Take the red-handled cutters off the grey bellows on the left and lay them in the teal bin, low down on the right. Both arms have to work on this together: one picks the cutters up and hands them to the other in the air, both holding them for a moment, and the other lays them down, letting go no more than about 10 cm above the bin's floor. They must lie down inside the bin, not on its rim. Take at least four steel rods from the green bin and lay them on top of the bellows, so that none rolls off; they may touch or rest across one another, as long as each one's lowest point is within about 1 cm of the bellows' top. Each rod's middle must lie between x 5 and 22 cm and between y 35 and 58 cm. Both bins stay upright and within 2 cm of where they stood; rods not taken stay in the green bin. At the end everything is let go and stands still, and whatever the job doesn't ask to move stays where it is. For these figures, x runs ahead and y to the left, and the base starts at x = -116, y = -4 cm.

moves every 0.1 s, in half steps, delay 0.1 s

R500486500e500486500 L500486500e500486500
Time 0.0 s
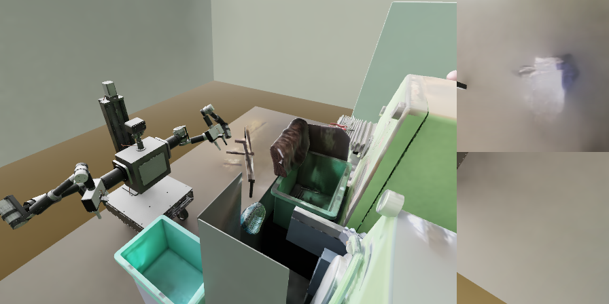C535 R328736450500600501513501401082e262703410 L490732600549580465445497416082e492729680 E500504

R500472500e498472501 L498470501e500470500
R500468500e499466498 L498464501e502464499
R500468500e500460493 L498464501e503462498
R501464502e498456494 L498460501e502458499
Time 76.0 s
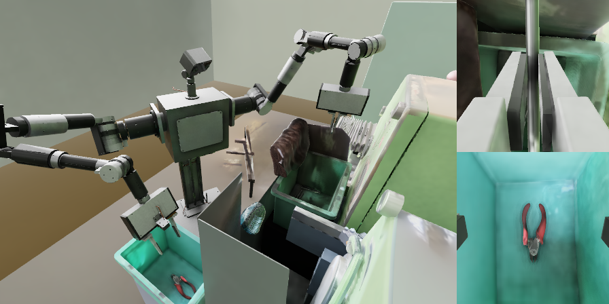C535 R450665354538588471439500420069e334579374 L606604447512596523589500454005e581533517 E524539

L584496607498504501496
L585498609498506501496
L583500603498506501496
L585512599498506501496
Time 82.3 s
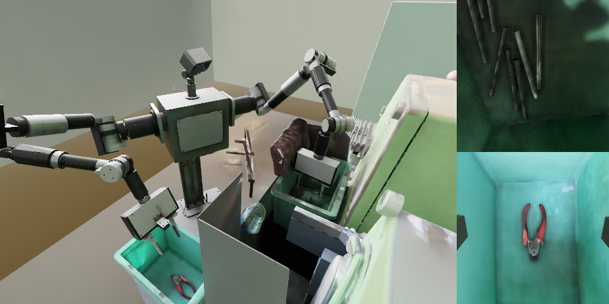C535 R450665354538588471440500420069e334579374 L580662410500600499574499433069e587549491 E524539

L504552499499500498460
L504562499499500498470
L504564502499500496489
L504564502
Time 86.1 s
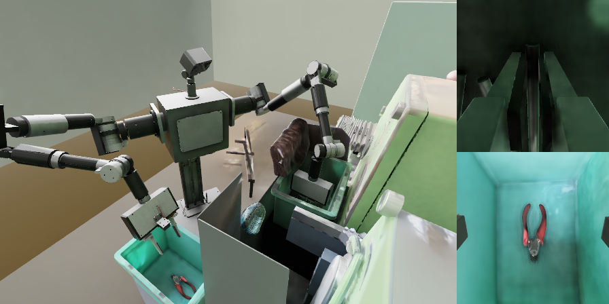C535 R450665354538588471440500420069e335579374 L582688410503600497574496433005e589558483 E524539

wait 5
L500482500
L500464500
L499444498
L497432500501500502496
L496422498503500503496
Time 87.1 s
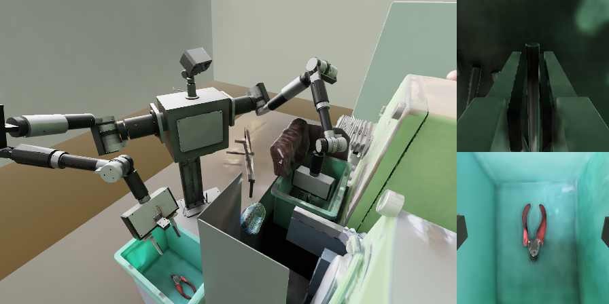C535 R450665354538588471440500420069e335579374 L582680411503600499575497434005e588555485 E524539

L497420500501500504496
L499440498
L499460498501500502496
L499480498
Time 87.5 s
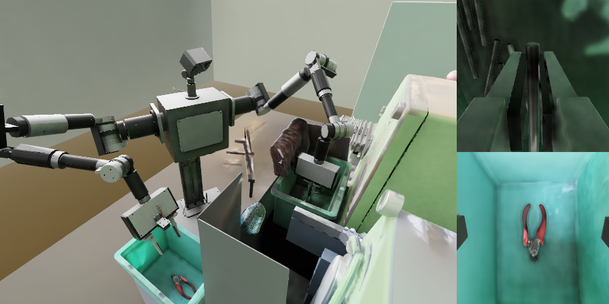C535 R450665354538588471440500420069e335579374 L582667411501600500575499434005e588551490 E524539

L500494497
hold
hold
L497478500
L498456501
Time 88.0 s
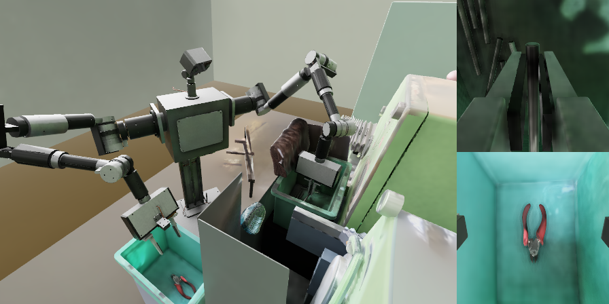C535 R450665354538588471440500420069e335579374 L582664411500600501575501434005e587549492 E524539

L503420500
L507392505
L517374517
L526368533
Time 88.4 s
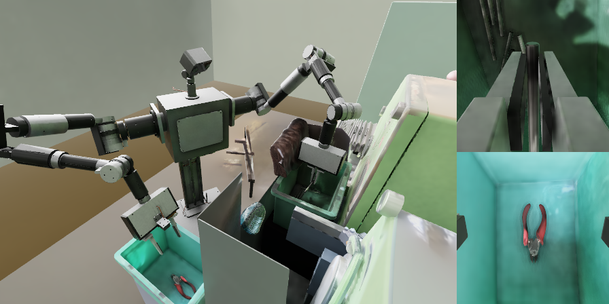C535 R450665354538588471440500420069e335579374 L583643413500600502575501434005e586544498 E524539

L531366539497496500496
L532368543
L538382551
L543400557497496500496
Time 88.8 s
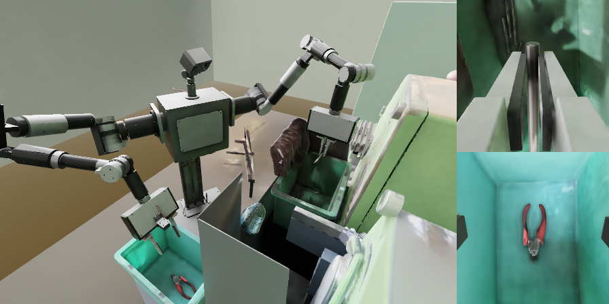C535 R450665354538588471440500420069e334579374 L588619422500600501575500434005e586538510 E524539

L555422571
L564442582500496500496
L573468598
L582486606497496500496
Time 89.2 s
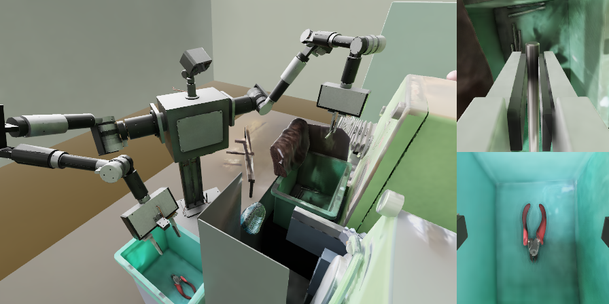C535 R450665354538588471440500420069e334579374 L603604440500600500577500436005e591535528 E524539

L583494610498494501496
L583496613
L583500613498496501496
L583502610
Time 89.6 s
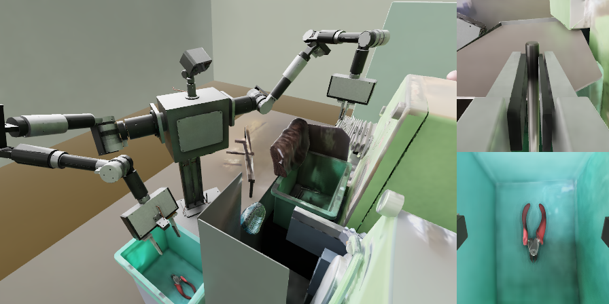C535 R450665354538588471439500420069e334579374 L619603461500600500579500439005e599539547 E524539

L582514606498496501496
L581526601
L581542594498496501496
L581554589
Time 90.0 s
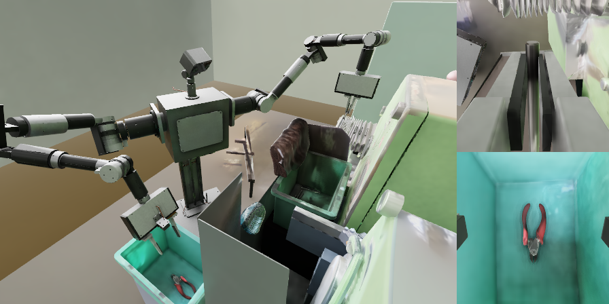C535 R450665354538588471440500420069e334579374 L637608484501600500581500441005e608548566 E524539

L580568584
L577576579498496501496
L573574575
L568568569e523562548
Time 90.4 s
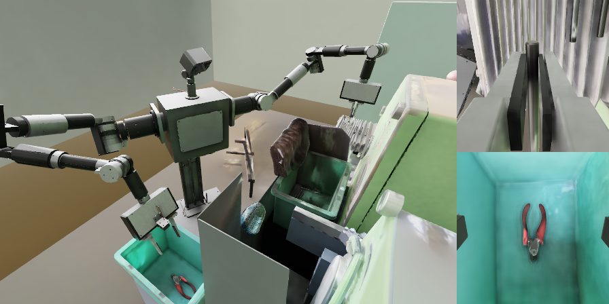C535 R450665354538588471440500420069e334579374 L655623502500600500582500442005e616563580 E524539

L549556548e512542534
L532544533500498500496
L518536519
L509534508
